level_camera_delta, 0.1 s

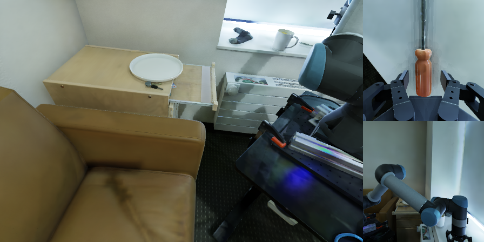R 896 393 1058, 0 100 0, 59 0 80, 52. Camera 469, 4 72 69, 100 -6 0

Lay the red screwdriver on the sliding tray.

R497509499500500500500
